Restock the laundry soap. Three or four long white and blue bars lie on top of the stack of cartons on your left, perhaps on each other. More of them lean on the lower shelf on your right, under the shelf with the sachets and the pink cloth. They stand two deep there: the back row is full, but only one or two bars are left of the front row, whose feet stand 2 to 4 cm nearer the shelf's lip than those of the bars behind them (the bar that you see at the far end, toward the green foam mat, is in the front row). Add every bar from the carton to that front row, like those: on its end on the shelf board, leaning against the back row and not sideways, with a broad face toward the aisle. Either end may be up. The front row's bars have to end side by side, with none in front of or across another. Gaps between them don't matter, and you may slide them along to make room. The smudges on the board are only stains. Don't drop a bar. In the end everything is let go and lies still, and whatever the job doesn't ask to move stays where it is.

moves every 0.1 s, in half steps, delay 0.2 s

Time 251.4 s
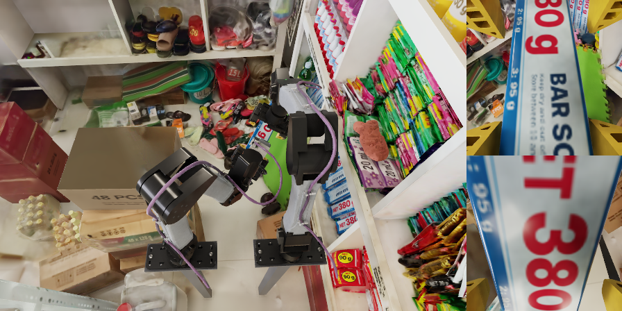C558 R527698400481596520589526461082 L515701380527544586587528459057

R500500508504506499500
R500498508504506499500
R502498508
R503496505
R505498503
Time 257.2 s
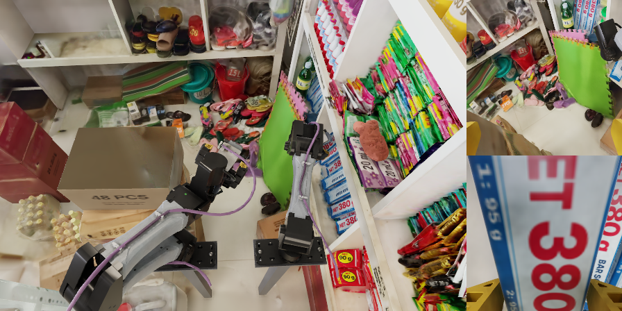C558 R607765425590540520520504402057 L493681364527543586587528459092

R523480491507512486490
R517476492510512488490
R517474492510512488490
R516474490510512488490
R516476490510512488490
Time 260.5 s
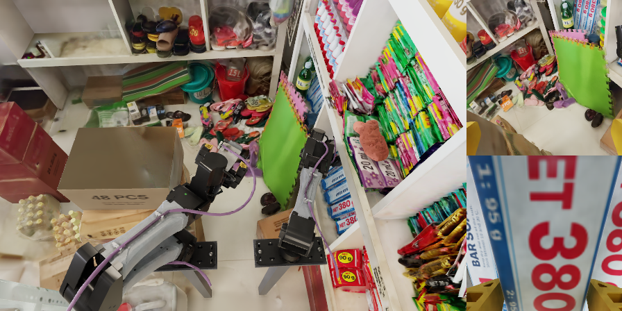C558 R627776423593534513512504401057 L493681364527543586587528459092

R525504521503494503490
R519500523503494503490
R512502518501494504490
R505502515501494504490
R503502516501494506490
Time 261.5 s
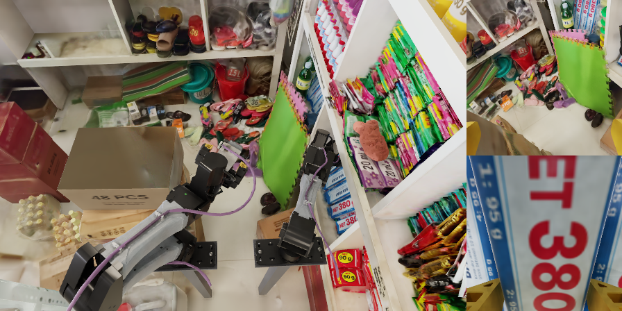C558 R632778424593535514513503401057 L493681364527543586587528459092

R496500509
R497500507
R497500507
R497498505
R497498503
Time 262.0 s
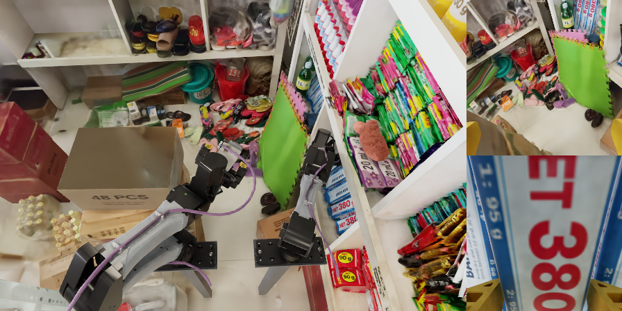C558 R632779425592536515515503401057 L493681364527543586587528459092

hold
hold
R500500500502502500514
R500500500502502500513
R500500500502502500512
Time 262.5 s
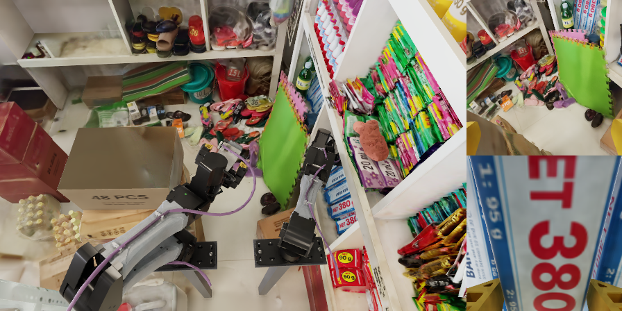C558 R632779425592536515515503401057 L493681364527543586587528459092

R499506494
R498510490
R498512490
R494510491
R492508491
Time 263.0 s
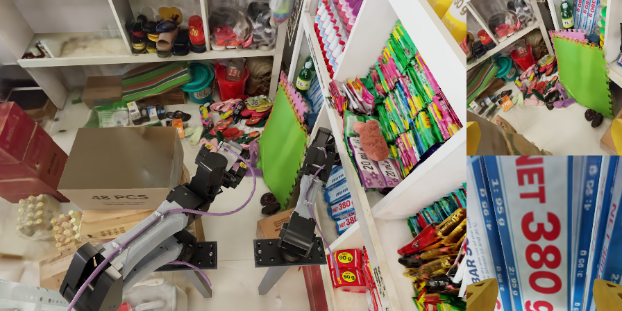C558 R632777426592535516515506401068 L493681364527543586587528459092

R475502487
R458496484
R432470488
R420420517509498494500
R402370537520496490500
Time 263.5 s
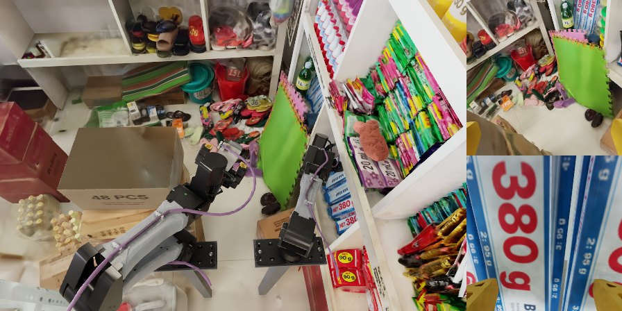C558 R626787417591541512515497401068 L493681364527543586587528459092

R391348546526496488500
R376350534524498489500
R369362519521498492500
R372372503514496497524
R378374491508494500524
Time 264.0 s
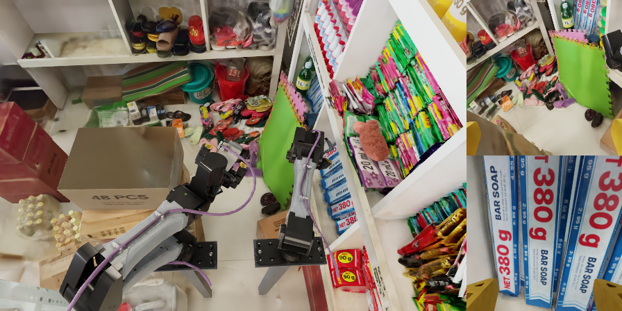C558 R601770420590538521522501402068 L493681364527543586587528459092

R401358486499486513513
R416346481488478523500
R430342478482470532500
R431348482478462539500
R441390480475464536500
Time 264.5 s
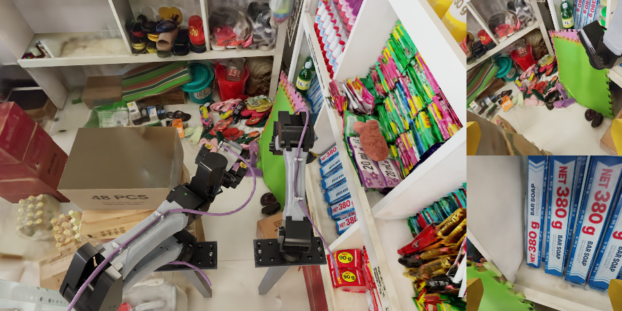C558 R581744418584545531533504406092 L493681364527543586587528459092

R444430475472466531500
R455480471472474520500
R466506464472482512500
R475510469477488507500
R481500476482490504500
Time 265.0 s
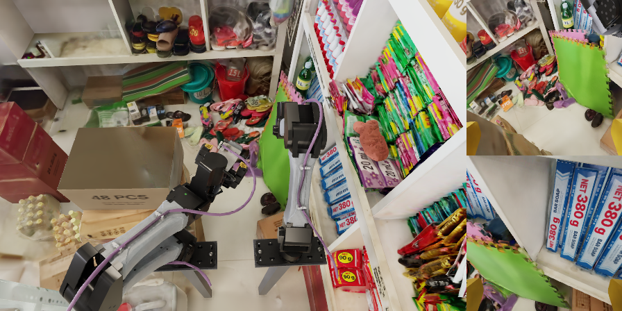C558 R575728418570559540545507411092 L493681364527543586587528459092

R484494481486492503500
R486492483488492501500
R489488486492494500500
R493486495
R498490498
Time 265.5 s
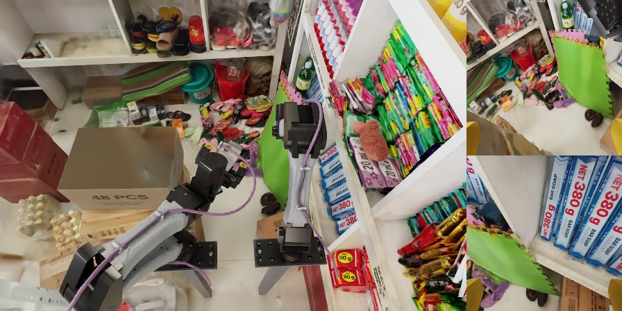C558 R573730416568563538548501412092 L493681364527543586587528459092

hold
hold
hold
hold
hold
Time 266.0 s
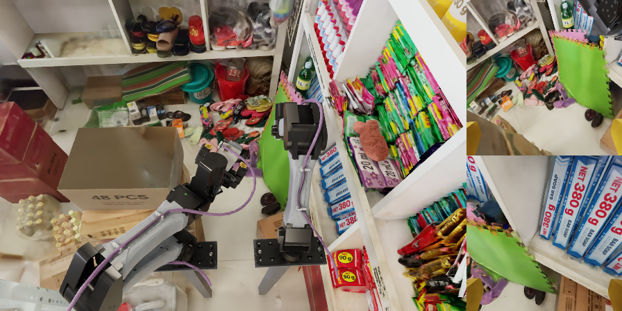C558 R572728415568563538548501413092 L493681364527543586587528459092

hold
hold
hold
hold
hold
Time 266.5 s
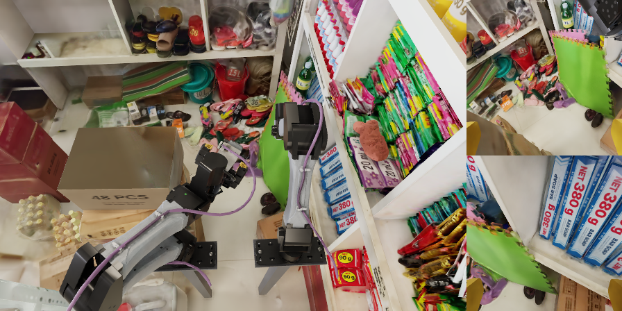C558 R572728415568563538549501413092 L493681364527543586587528459092

hold
hold
hold
hold
hold
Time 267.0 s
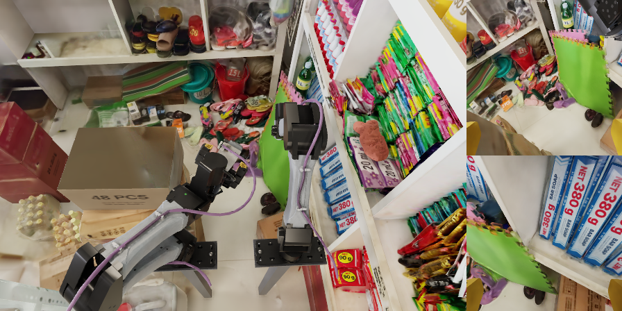C558 R572728415568563538549501413092 L493681364527543586587528459092

done
